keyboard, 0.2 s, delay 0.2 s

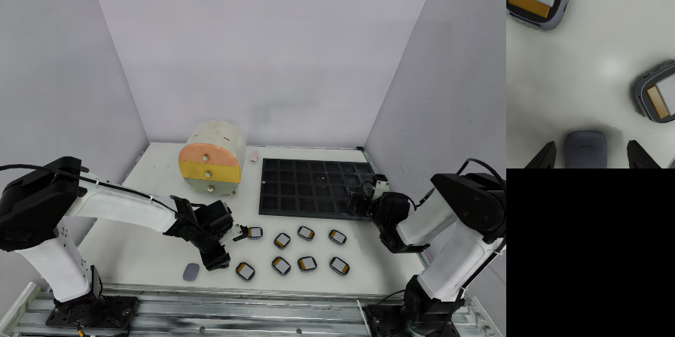R 413 595 536, 9 34 94, -99 -8 12, 96. L -87 648 336, 28 95 11, 41 -1 -91, 65. Camera 672, 1 66 75, 100 -2 0

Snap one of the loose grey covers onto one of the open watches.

L> f1 x1
